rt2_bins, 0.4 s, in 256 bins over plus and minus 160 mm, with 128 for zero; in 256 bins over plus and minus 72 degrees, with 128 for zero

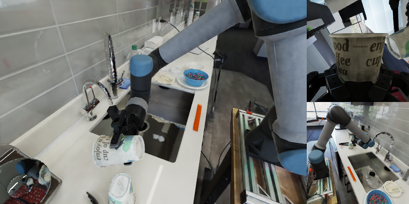R 450 370 195, -28 96 0, -35 -11 -93, 68. Camera 306 551 532, 28 -74 -61, -92 -39 5

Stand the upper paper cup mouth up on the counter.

0 136 100 117 152 58 118 51
